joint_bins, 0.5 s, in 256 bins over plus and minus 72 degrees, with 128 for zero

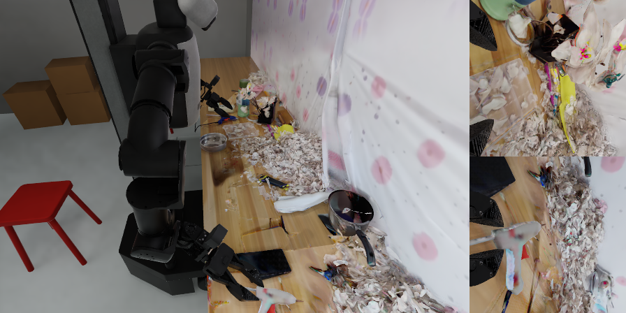R joints -5 -80 99 -93 -100 -76 -24, 217 -631 45, 73 -49 -47, -56 -83 0, 32. L joints 55 8 28 -136 10 23 -31, 266 337 94, 78 -22 -58, -28 -96 -2, 92. Camera 115 -909 742, 10 79 -61, 99 -13 0

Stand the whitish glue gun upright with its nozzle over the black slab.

121 82 121 85 70 179 195 0 128 128 128 128 128 128 128 255
